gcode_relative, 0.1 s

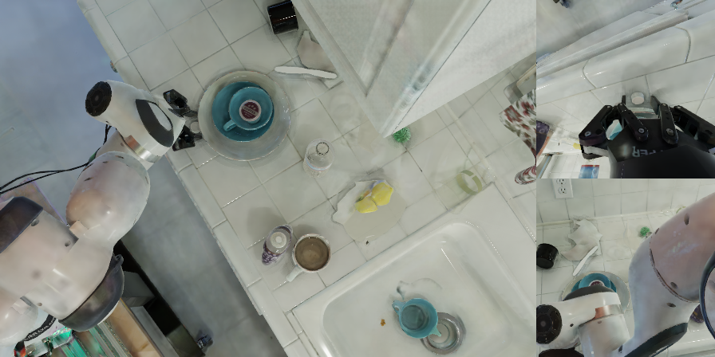R 518 120 16, 39 -20 -90, 46 89 0, 54. Camera 417 -292 1470, 11 14 -98, 79 -62 0

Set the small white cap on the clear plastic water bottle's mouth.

G91 G1 X0.4 Y1.0 Z-1.1 A0.2 B0.1 C0.0 S54.0
